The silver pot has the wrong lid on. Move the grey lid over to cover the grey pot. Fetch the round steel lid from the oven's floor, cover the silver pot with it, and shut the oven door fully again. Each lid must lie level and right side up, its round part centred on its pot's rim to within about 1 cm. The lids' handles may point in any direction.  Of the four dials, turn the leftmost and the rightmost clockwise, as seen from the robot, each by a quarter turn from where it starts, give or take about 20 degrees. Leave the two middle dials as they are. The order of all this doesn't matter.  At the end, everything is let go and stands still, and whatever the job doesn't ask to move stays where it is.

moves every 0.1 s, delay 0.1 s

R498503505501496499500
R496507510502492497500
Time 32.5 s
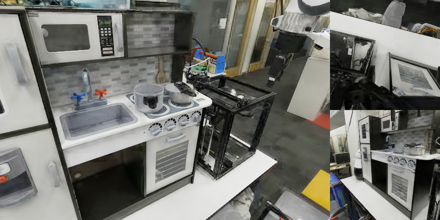C529 R593559407497600504436501423088e643502295

R492513518502485494500
R490518526503480491500
R488526531503475485500
R488532534504471481500
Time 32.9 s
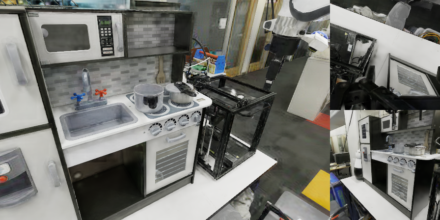C529 R591562410501600506446506416088e641501298

R487542536503465472495
R485550537503461465495
R483557537503458458492
R482561537503457455500
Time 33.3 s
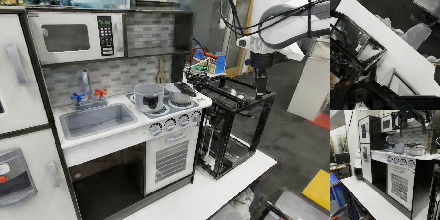C529 R588574419526596514481519404083e634498308

R482558534504459456492
R482553531505461459500
R482543526505464465494
R482535521505467469500
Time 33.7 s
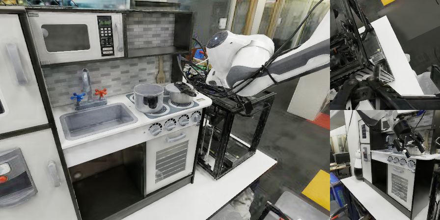C529 R583592428555575536531522407075e619496319

R481529516505468472495
R479526513506468473500
R475524509506467474495
R472524506506466475500
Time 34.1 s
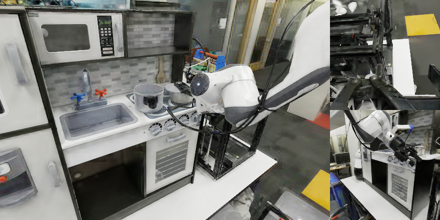C529 R578601433560554559565510425069e610497326

R470521503507466476495
R469519500507466478500
R467515497507464478494
R465512494508463478500
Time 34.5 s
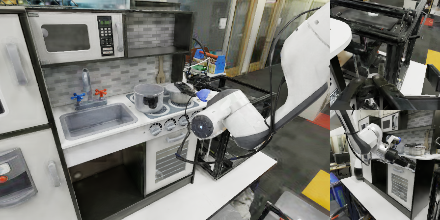C529 R569608434546535582588493453064e605498329

R464509491509462479493
R463507488510462480500
R465505487511464482495
R466503487512466484500
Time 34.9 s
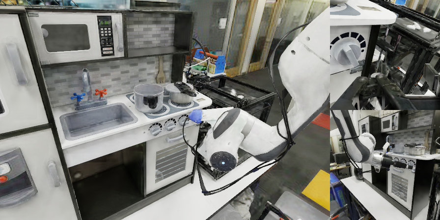C529 R558612432516521596596474489057e602499330

R470501488512471487500
R474501489512475489500
R479500491510480492500
R483501493509484495500
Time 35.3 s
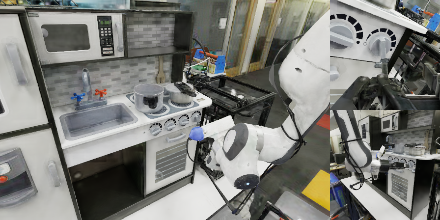C529 R550613429488510599590459515055e601499331

R487500496507488497500
R491500498506490498500
R494499499505492499496
R496499500505493499500
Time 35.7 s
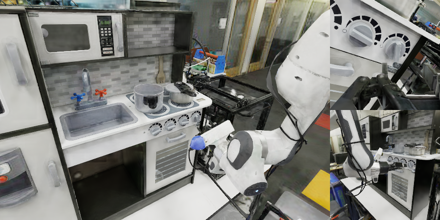C529 R545614426476505597585452524054e599500333

R499498501504496500500
R501498502503498501500
R502498502
R502498502
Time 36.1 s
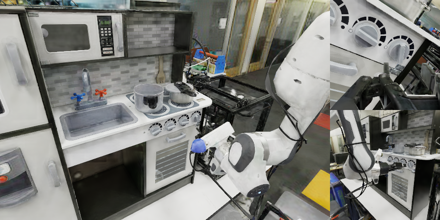C529 R544614426472503596583450526051e598501334

R502497502
R502497502
R502498502
R502499501
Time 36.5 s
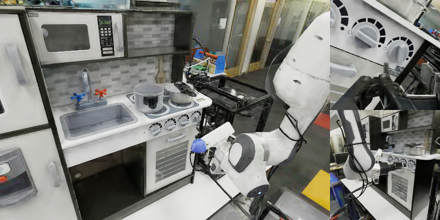C529 R544613426472502596583450525051e598501334

hold
hold
hold
hold
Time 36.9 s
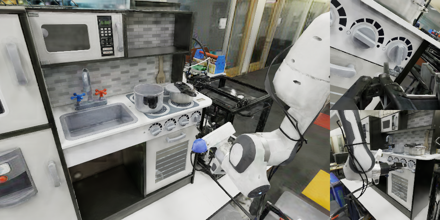C529 R544613427472501596583451525051e598501334

R497500507500498501492
R494499514500495501492
R492499522500494501486
R490499527500494501492
R489501526499495501489
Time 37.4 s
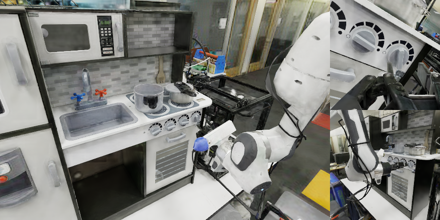C529 R543612429467499594583452529038e598501336

R488503523498495500500
R489505518497496500494
R490505515497497500500
R493505511497498500500
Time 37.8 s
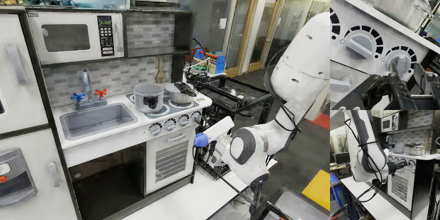C529 R541612435462498592582453533029e598502339

R494505508
R495505505
R496504504
R496503504
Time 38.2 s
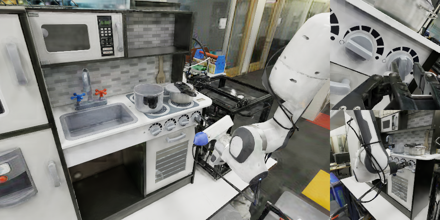C529 R540612436460498592582453534028e597502340

R496503504
R497502504
R498501503
hold
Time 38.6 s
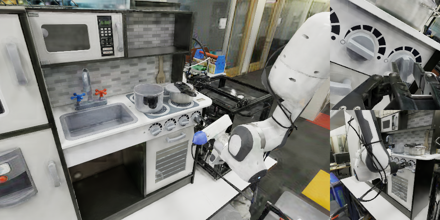C529 R540613437460500592581454535028e597502340

hold
hold
hold
R500500499501500499472
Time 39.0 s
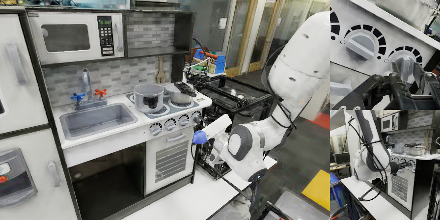C529 R539613437460501592581454535028e597502340

R500500499501500499472
R501500498501500499475
R501499498501500499486
R499500497501500499490
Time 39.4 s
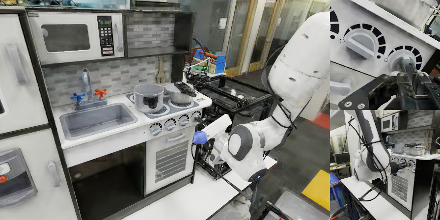C529 R540613437460501592581454535010e597502340

R499500497501500499490
R499500497499500504490
R499500497497500509490
R499500497493500517490
R499500497491500524490
R499500497489500529490
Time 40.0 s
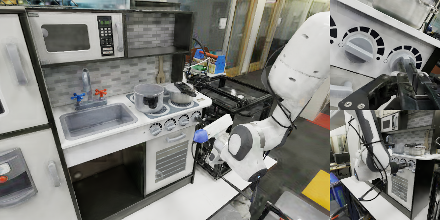C529 R540613438461501592585462537010e597502340

R499500497488500531490
R499500497487500532490
R499500497487500533490
R499500497487500533490
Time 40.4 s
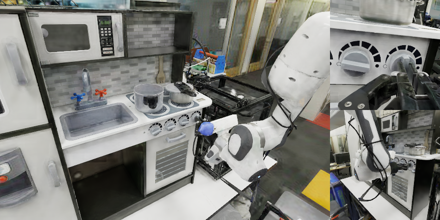C529 R540613438461501592592493539010e597502340

R499500497487500533490
R499500497487500533490
R499500497487499533490
R499500497487499533490
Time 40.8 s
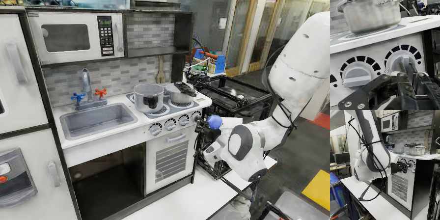C529 R540613438461501592589527538010e597502340

R499500497487499533490
R498500497488500533490
R498500497488500532490
R498500497489500530491
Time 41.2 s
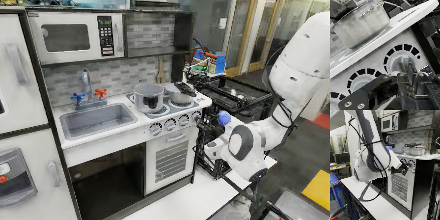C529 R540613438460501592575558532010e598502340

R498500497490500528491
R498499497492500524491
R498499497493500521491e495501498
R498499497495500516491e495501498
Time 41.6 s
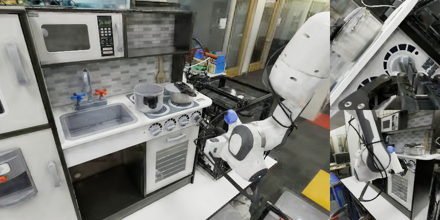C529 R540613438461501592558578524010e598502340

R498499497496500513491
R498499497497500511491
R498499497497500511491
R498499497498500508491
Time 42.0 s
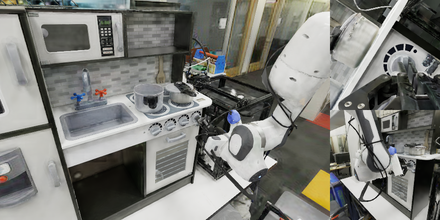C529 R540613438460501592548585520010e597502340

R498499497499500506491
R498499497500500504491
R498499497
R498499497
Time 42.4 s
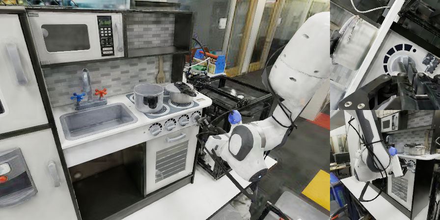C529 R540613438460501592545588518010e597502340

R498499497
R498499497
R498499497
R498499497
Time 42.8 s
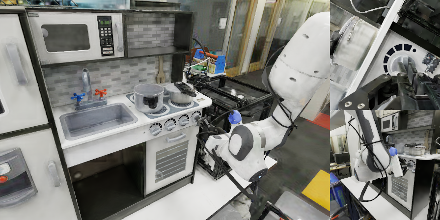C529 R540613438460501592543588518010e597503340

R498499497
R498499497
R498499497
R498499497
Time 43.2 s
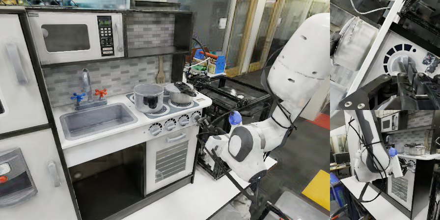C529 R540613438461500592543588518009e597503340

R498499497
R498499497500499499519
R498499497500499499519
R498499497500499499519
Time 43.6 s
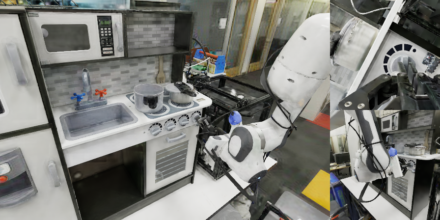C529 R540613437461500592543588519014e596503340

R502499499500500499509
R509499492
R514499483
R513498474500501500500
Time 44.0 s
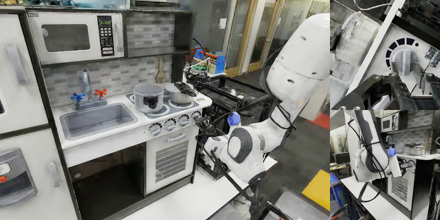C529 R539613436459500591543588519029e596503340

R509495467500500501500
R492493464499499504500
R478492464498497507500
R459492462496495510500
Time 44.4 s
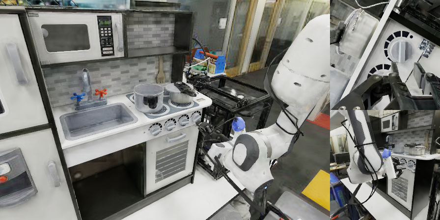C529 R539614427459501591542589518029e597502337

R447493460495494512500
R439495458494493513500
R435496459494493514500
R436498462494493513500
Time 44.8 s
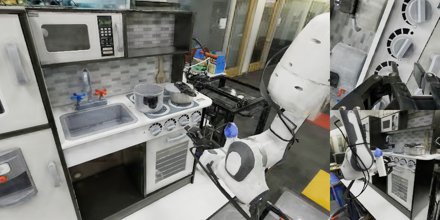C529 R524613414452500588531594517029e594501333

R438501466493494512500
R447504476494495510500
R454505484494496508500
R464506500495498506500
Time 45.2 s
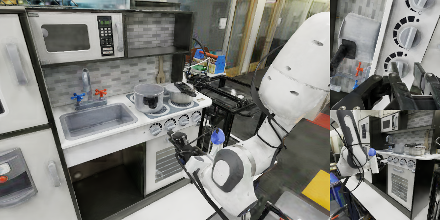C529 R506611402445499583518597514029e590502330

R471506512496500504500
R477507519497501502500
R481507522497501500500
R485508522497501500500
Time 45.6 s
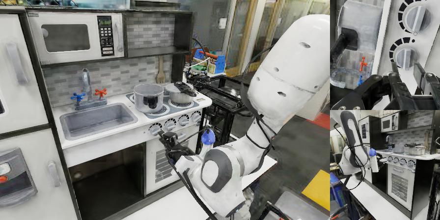C529 R498611402444497583514598512029e586504332

R488508521497500499500
R491507517
R493507512
R495506509
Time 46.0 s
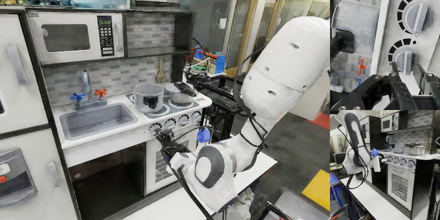C529 R496611406445498583513598512029e584506334

R496505507
R496505507
R496505507
R497504507
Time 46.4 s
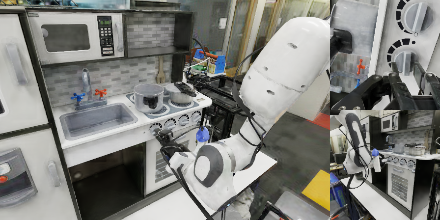C529 R495612407444499583514598511029e584506334

R498503505
R499502502
hold
hold
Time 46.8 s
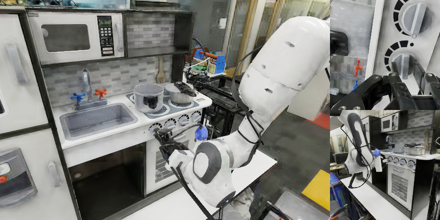C529 R495613408444500583514599510029e584506335

hold
hold
hold
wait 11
R501499501500501500472
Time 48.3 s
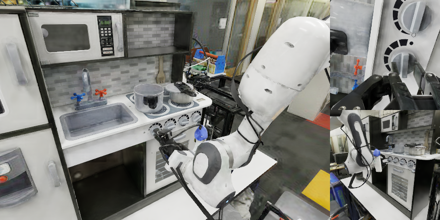C529 R494613408444500583514599510029e584506335

R502499501500501500472
R502499502500501500475
R502499502500501500485
R502499502501501500491
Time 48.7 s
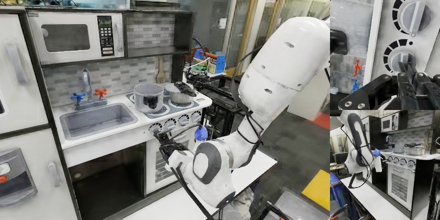C529 R494613408444500583514599509009e584506335

R502499502501501500491
R502499502498501504491
R502499502495501509491
R502499502490501516491
R502499502486501522491
R502499502483501526491
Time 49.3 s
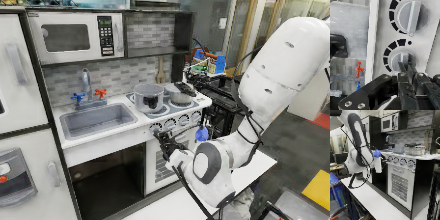C529 R494613408444500583507600504009e584506335

R502499502482501529491
R502499502481501530491
R502500502481501530491
R502500502481501530491
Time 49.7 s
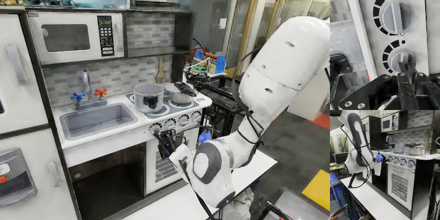C529 R495613408444500583481597486009e584506335

R502500502481501530491
R502500502481501530491
R502501502481501530491
R502501502481501530491
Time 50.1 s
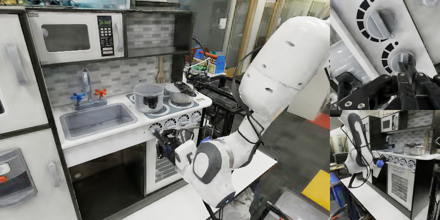C529 R495612408444500583455584469009e584506336

R502501502481501530491
R502501502481501530491
R502501502481501529491
R501502502482501527491
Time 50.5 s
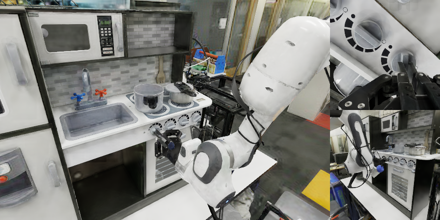C529 R495612408444500583434560455009e585506336

R501502502484501525491
R501502502486500521491
R501502501488500519491
R501502501490500515491
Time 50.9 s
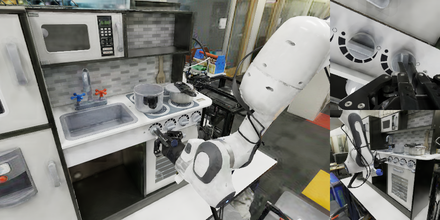C529 R495612408444500583422534447009e585506337

R501502501492500512491
R500502501493500510491
R500502501494500510491
R500502501495500507491
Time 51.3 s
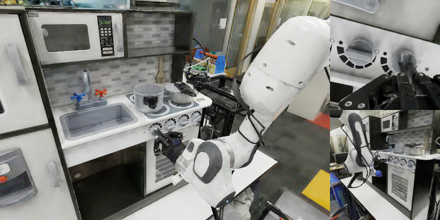C529 R495612408444500583419524446009e585506337

R500502501497500505491
R500502501498500503491
R500502501
R500502501
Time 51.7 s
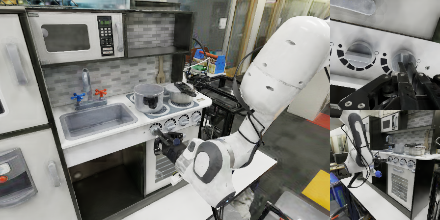C529 R495612408444500583419519445009e585506337

R500502501
R500502501
R500502501
R500502501
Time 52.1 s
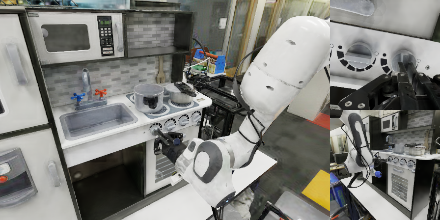C529 R495612408444500583418517445009e586506337

R500502501
R500502501
R500502501500500500519
R500502501500500500519
R500502501500500500519
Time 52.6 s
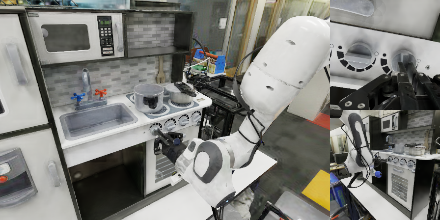C529 R495612408444500583418517445014e585506338

R499500500501500500509
R503497492
R508496484
R513494479500502496500
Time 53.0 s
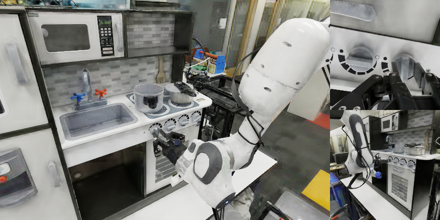C529 R496614408444500583418517445028e585507338

R519491477499505493500
R522481481498510483507
R523473484496514474507
R522465487492516467509
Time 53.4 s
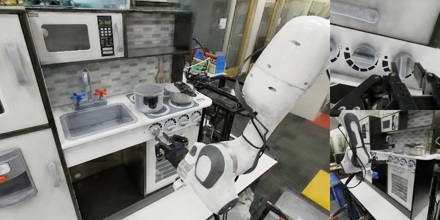C529 R499614405450506586417524450033e587505335

R520458489490516464500
R518457491486514465506
R516460491484512466500
R515462495480508470507
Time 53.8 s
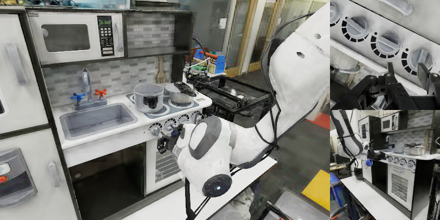C529 R506605404473528592421548463041e599499324

R515463499477506474505
R515459509474503481509
R515455515472501487506
R515448525472499497510
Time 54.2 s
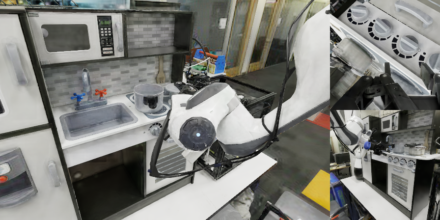C529 R512596406494551586432560459050e608497318

R515442533472498504506
R513440539475497512510
R511440543478497516505
R509443543480498519510
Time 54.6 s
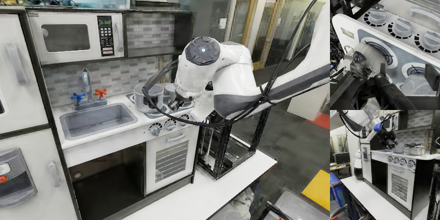C529 R519582418497573568430547446062e616496316

R507446542482499519506
R504452536484500518512
R500458530487501517507
R498469522490501516511
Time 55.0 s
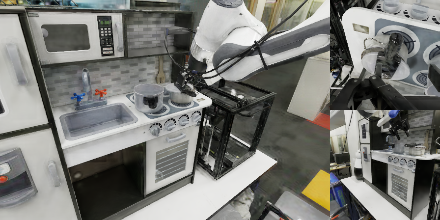C529 R525568433486584553422524442073e620496318

R497477515492501514506
R496484509494501513509
R496486506495500512500
R494486504497500511506
